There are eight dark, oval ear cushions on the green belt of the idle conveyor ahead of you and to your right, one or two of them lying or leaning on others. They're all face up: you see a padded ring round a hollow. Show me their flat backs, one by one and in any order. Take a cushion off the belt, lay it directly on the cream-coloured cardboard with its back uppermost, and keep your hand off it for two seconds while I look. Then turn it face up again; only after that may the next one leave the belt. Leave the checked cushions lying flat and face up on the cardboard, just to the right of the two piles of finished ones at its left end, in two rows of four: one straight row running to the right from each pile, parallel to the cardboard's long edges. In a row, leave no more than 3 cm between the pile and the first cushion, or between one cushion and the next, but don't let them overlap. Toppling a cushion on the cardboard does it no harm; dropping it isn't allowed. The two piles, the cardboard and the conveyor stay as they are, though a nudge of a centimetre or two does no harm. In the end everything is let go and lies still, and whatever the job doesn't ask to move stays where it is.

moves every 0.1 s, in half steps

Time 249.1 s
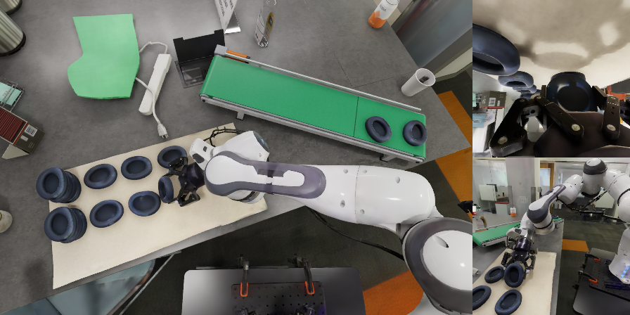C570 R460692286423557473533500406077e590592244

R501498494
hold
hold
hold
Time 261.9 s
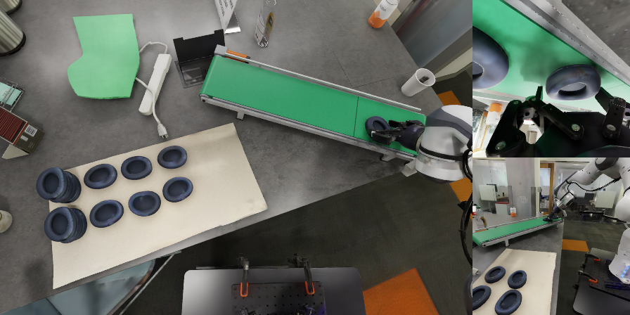C570 R640681345475574563407499464088e599573222

hold
hold
hold
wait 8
R500498498500500500460
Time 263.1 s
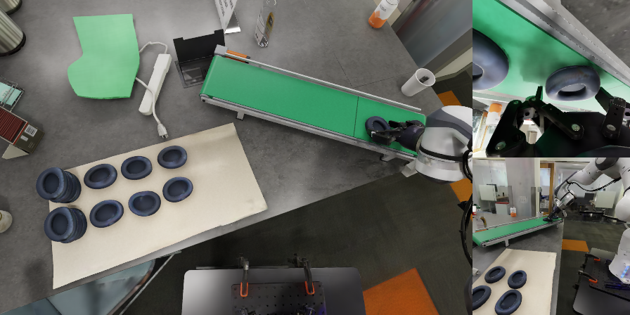C570 R640682345475574563407499464086e600573222

R500498498500500500460
R500498498500500500460
R500500498500500500460
R498500498500500500460
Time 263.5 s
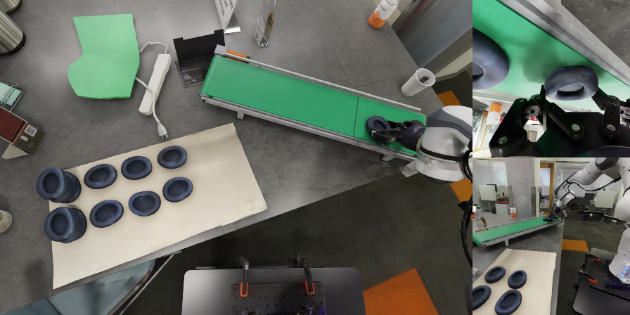C570 R640681344475574563407499464078e600573222

R498500498500500500460
R498500498500500500460
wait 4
R501476494494500497490
R503450490485500494490
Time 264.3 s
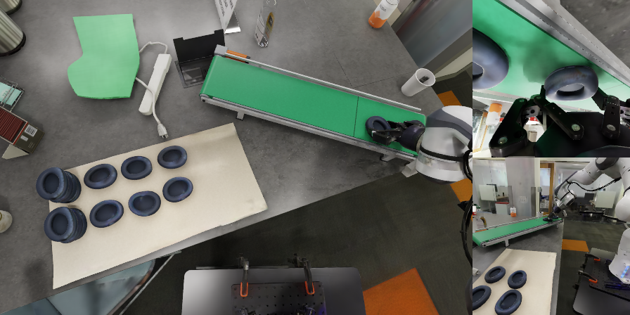C570 R640681344476575562407499464077e598571221

R489420481472500490490
R473398475462500487490
R442410473458500485490
R420432472455502484490
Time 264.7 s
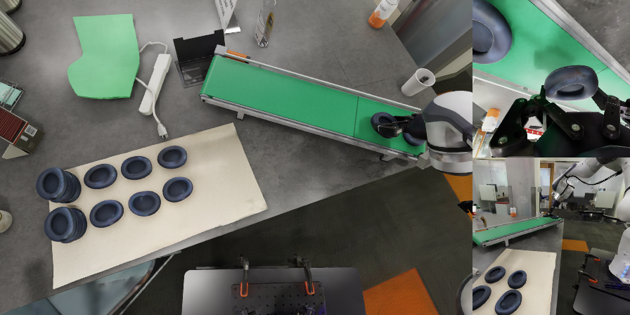C570 R636669342481585549407500464077e589564221

R422460472462502487490
R418482473462502489490
R419492470462502489490
R426496471464502489490
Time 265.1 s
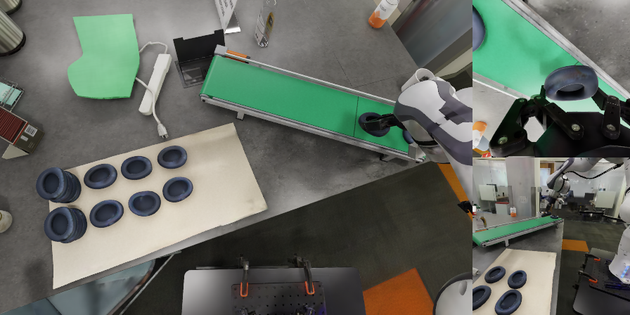C570 R623666339487594532407500463077e579558222

R420492474464504487490
R416488477462504487490
R420486478464504487490
R419484480464504487490
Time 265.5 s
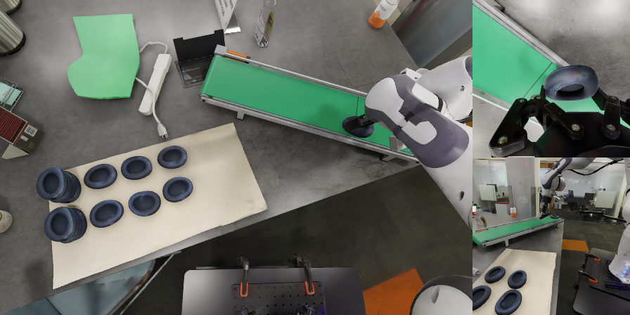C570 R609666336493599515407499464077e572556223

R421484482464504487490
R425484486464504487490
R426482488464502485490
R426484490464502485490
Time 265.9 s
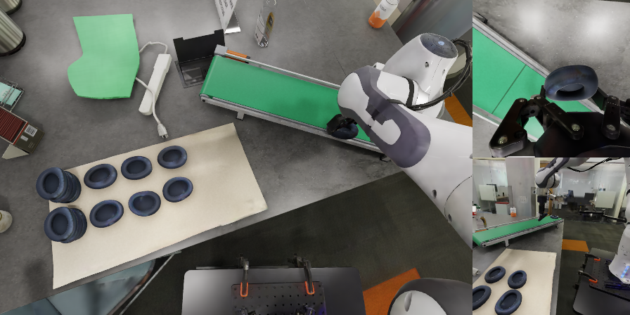C570 R595665332499600498407499464077e566556225

R429486493466504484490
R428492491466504484490
R426498492466504484490
R426504490466504484490
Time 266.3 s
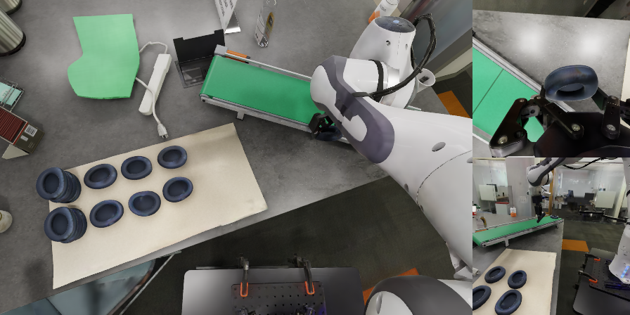C570 R582664327506598481407499464077e561557227

R449504499474502487490
R449506497474502487490
R446508489474502487490
R435508480470504486490
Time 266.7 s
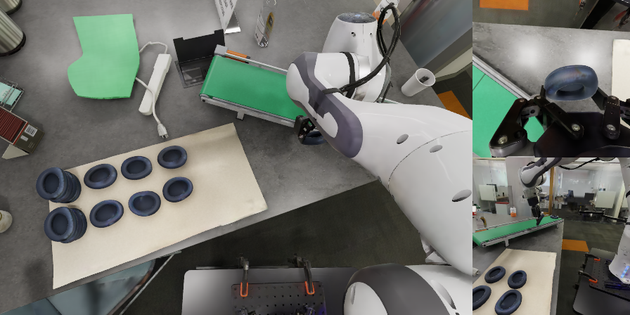C570 R572665322510594469406499465077e558559231

R446506489478502489490
R444510487478502489490
R441512480476502489490
R434514470474502487490
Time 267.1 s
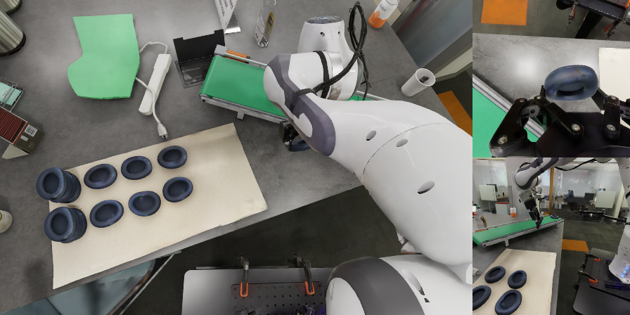C570 R563667316514590458406498465077e554561233

R447510483480502488490
R445512481480502488490
R442512475478502489490
R435514466476502489490
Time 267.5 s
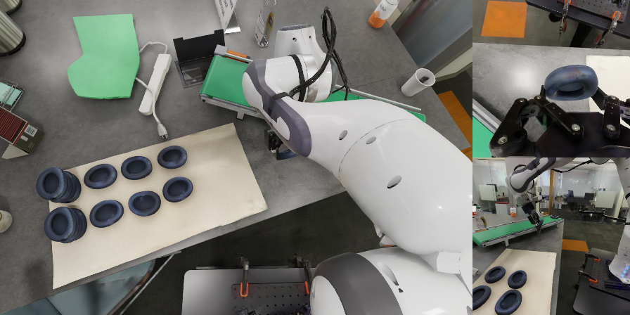C570 R554670310517585450406499465077e551563235

R447512479481502490490
R443514477481502490490
R438514474478502489490
R429516467476502489490
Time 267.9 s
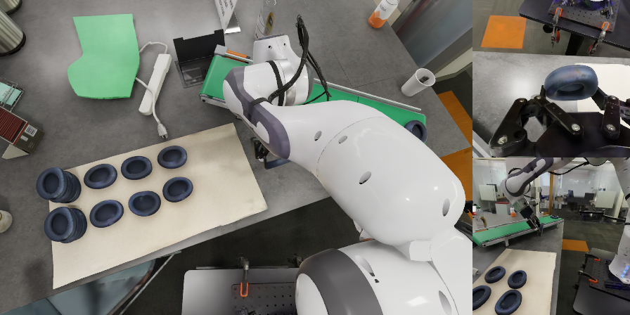C570 R545672303521579442406499465077e547565237

R441512478481502490490
R434514476481502490490
R432512473479504491490
R421514466475506491490
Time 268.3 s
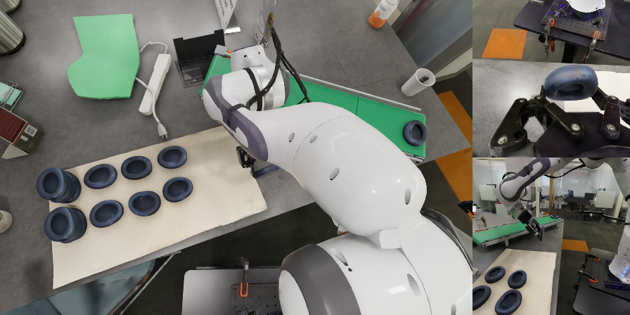C570 R537675296525572435407501464077e544568240

R434512476479506495490
R428516475479506495490
R424516472477506493490
R414516463475506493490
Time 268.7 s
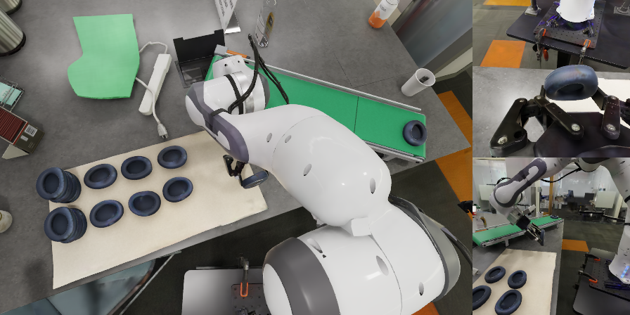C570 R529677290528564429407501464077e540572243

R428514475479506495490
R428524477477506493490
R430534475475506491490
R433538479475508491490
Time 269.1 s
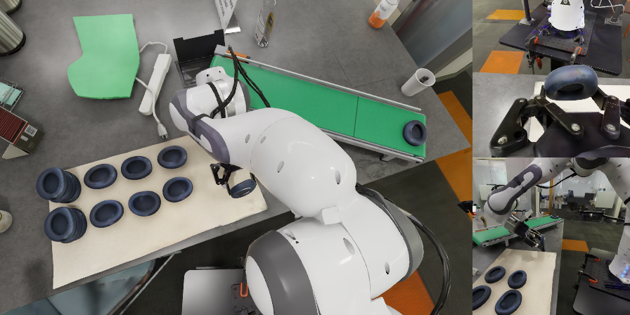C570 R520681284530556423407501464077e536578246

R439558484473506491490
R446570491473506491490
R460576499475506491490
R469576506477508493490
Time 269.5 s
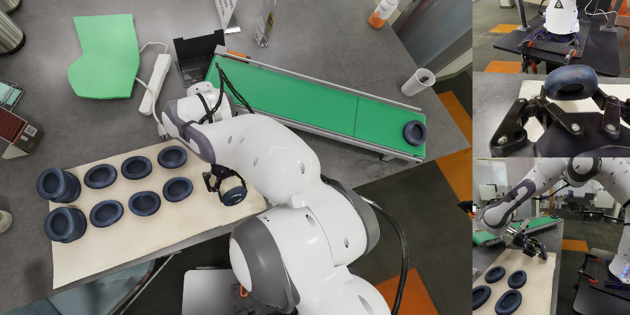C570 R516691280532546417407500464077e532589251

R475554511483508494490
R480532515489506495490
R480516517494506497514
R480516515498506498511
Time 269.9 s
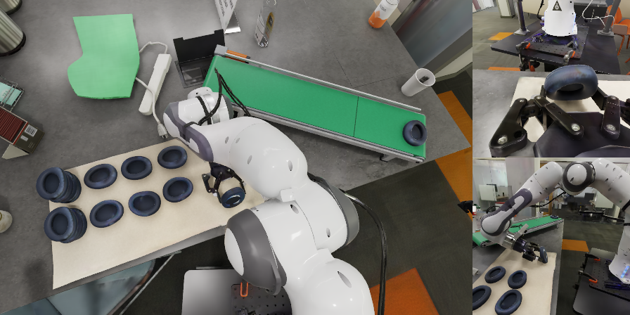C570 R515694280532540414406500465079e531598254

R480516515500504498511
R481514513500504498506
R483508512
R487498512
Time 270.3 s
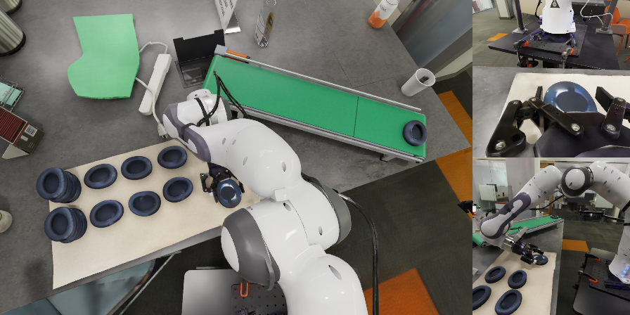C570 R513697280532539414406500466088e529601255

R494492513
R497488510
R501490508
R502494502
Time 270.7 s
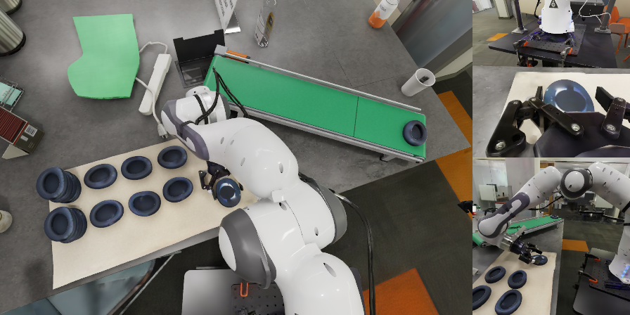C570 R513696282531540414406501466088e529602255

hold
R494490517
R487480538
R478468561511500505500
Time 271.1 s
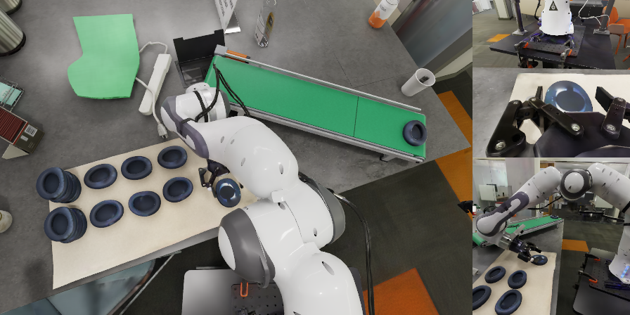C570 R512694284531540414406501467088e528603255

R470464579523500509500
R470462577534500514500
R475458568543498517500
R478460559547498518500
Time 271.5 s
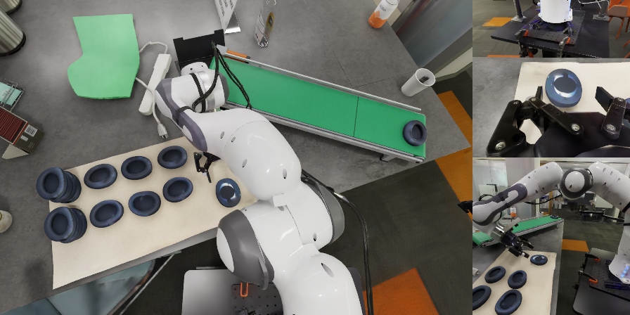C570 R508689296528554421405501468088e528601254

R482456549549498520500
R490460532543498517500
R496466517534498516500
R502480500522498511500
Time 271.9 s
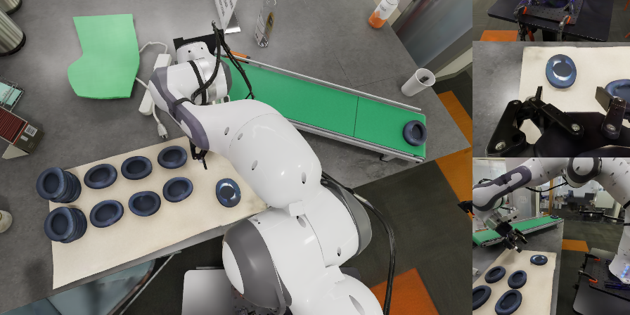C570 R504683304523571434405501468088e530588250

R507492489513498506500
R506502485507496505500
R504508485504496503500
R502508488504496503500
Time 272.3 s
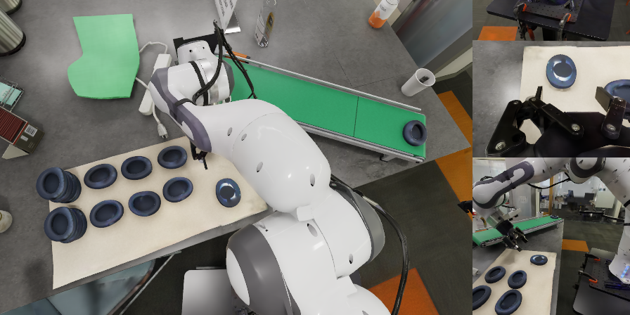C570 R505682304523573436405501468088e531584248

R503504492504498503500
R505500491
R509500489
R507504489
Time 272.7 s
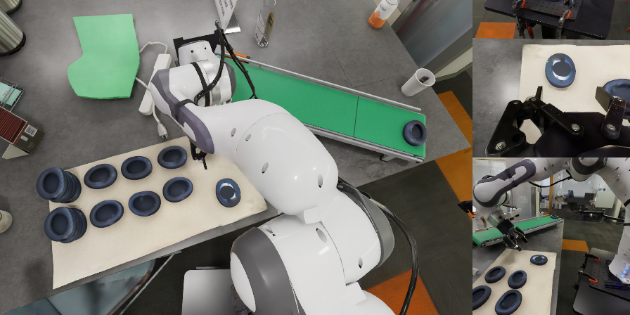C570 R505681303521575437405500468088e532581247

R505508491
R503508496
R502506502
R503502504
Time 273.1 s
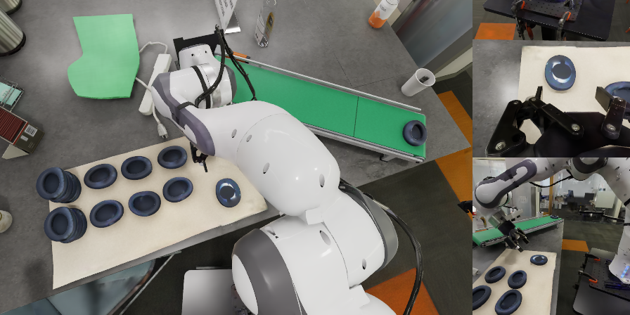C570 R505682302522574437405500468088e532580247

R503500506
R503500506
R501500506
R501500506
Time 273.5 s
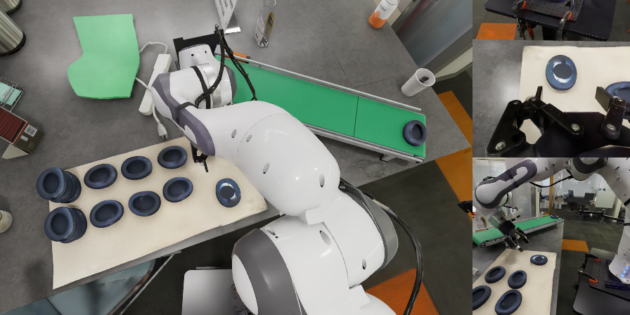C570 R505682302522574437405501467088e532580247

R499500504
R499500504
R499500504
R499500504
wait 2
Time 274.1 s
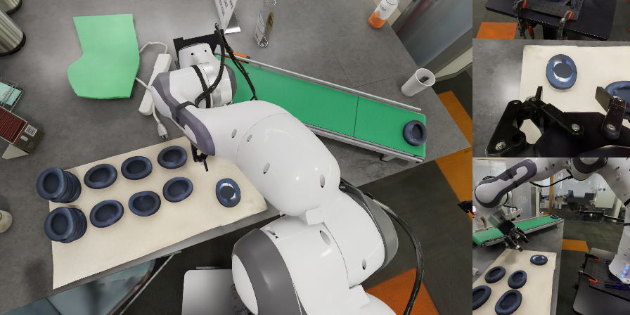C570 R505682303522575437406500467088e532580247

hold
hold
hold
hold
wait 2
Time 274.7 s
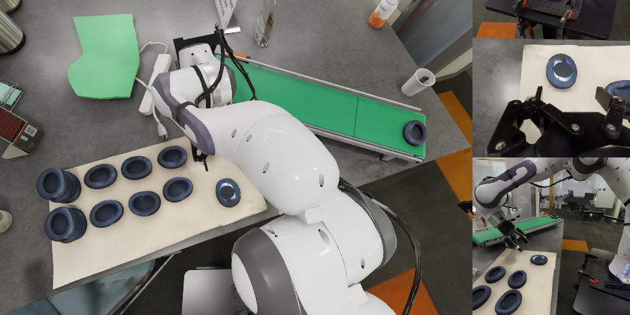C570 R505683303522575437406500467088e532581247

hold
hold
hold
hold
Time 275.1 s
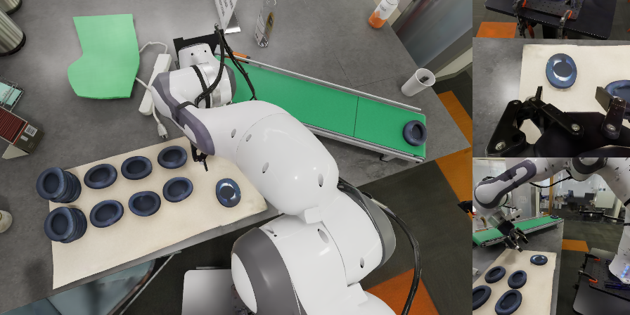C570 R505683303522575437406500467088e532581247

hold
hold
hold
hold
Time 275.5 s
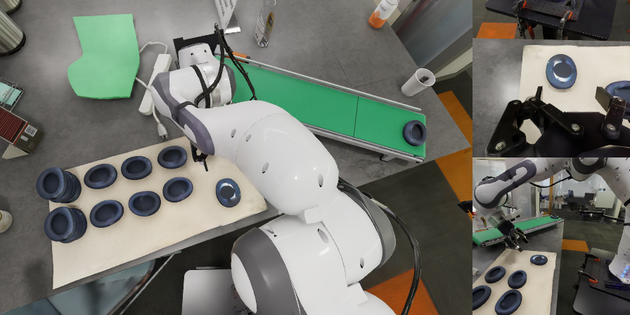C570 R505682303522574437406500467088e532581247

hold
hold
hold
hold
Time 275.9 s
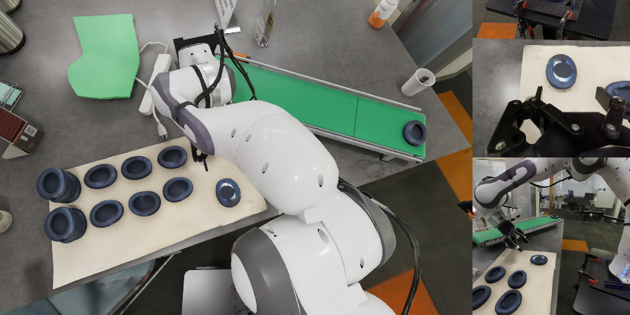C570 R505682303522574437406500467088e532581247

R505516491494500499500
R508532483485500496500
R511550474479500493500
R513564474475500491500
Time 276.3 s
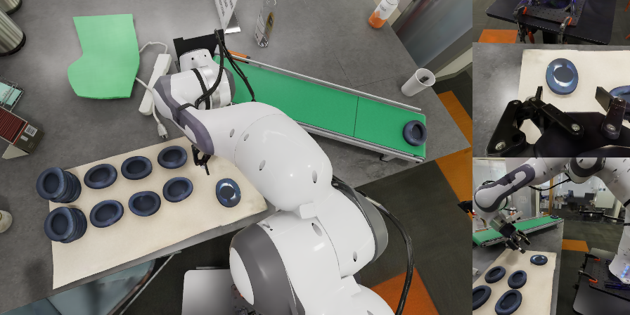C570 R507686299524569432406500467088e532585249

R513570474475500491500
R513570476475500491500
R514560470479500493500
R515548464483500494500
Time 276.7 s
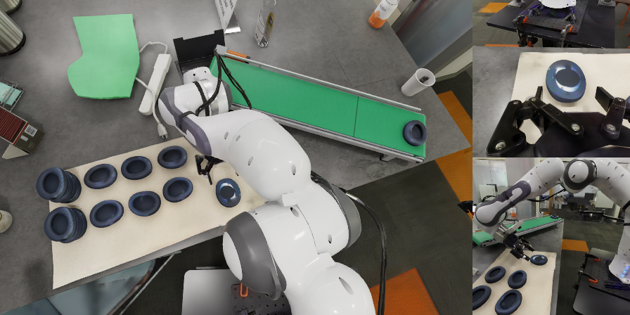C570 R509696294527559423406500467088e530595253

R511530474490500497500
R512514472494500499500
R512506468
R513502462496500499500
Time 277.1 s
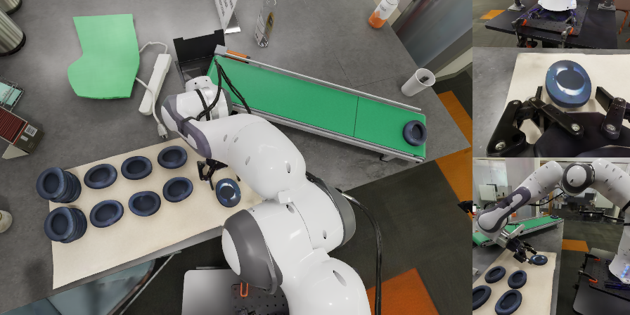C570 R510700290528555421406500467088e530598254

R514500466
R514498468
R512498472
R512498472
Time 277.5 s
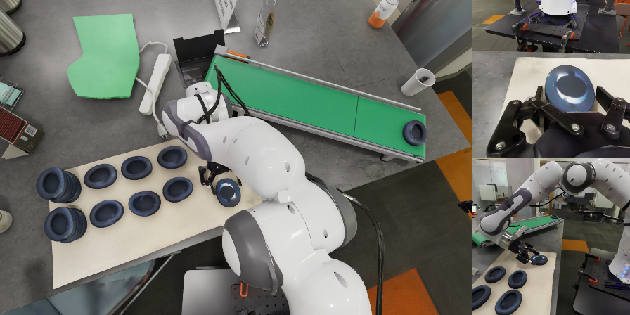C570 R512700286529552420406501466088e530597254

R510500472
R510500472
R512500472
R511500476
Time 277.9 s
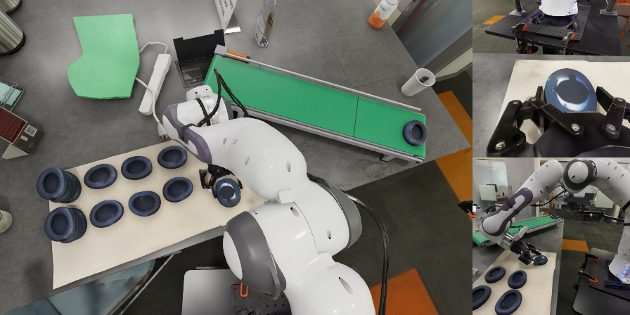C570 R512701284530552420406501466088e530595253

R510498481
R506498487
R505498489
R503498492
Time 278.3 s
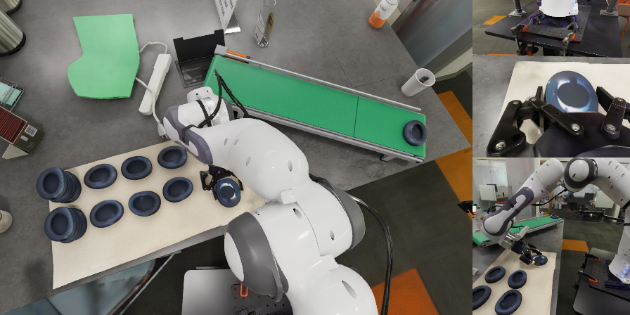C570 R513701283530552420406501466088e531593253

R503500492
R505498489
R504498485
R500502484
